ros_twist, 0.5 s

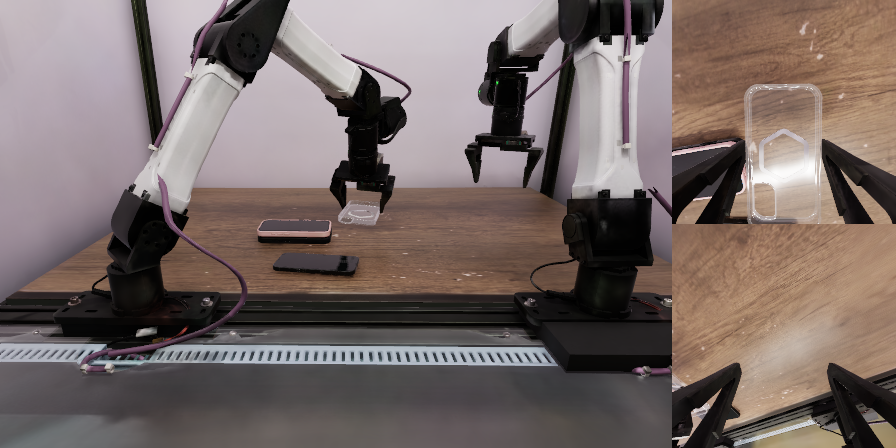R 341 -289 124, -1 0 -100, -53 -85 1, 88. L 357 -10 64, 36 -3 -93, -21 -98 -4, 75. Camera -477 36 303, 95 1 -32, 1 -100 0

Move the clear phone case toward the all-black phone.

right_twist: {linear: {x: 0.000, y: 0.000, z: 0.000}, angular: {x: 0.00, y: 0.00, z: 0.00}}
right_gripper: {position: 0.088}
left_twist: {linear: {x: -0.084, y: -0.070, z: -0.004}, angular: {x: 0.00, y: 0.01, z: 0.01}}
left_gripper: {position: 0.065}
